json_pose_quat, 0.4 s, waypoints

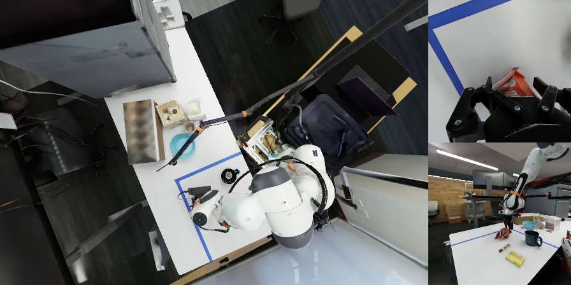R 195 500 51, 2 1 -100, -63 -78 -2, 88. Camera 377 223 1081, 3 -2 -100, -70 -71 0
{"arm": {"position": [0.195, 0.500, 0.051], "rotation": [0.008, -0.942, 0.335, -0.005], "gripper": 0.088}}

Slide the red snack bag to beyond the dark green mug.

{"arm": {"position": [0.188, 0.503, 0.036], "rotation": [-0.002, -0.938, 0.345, -0.002]}}
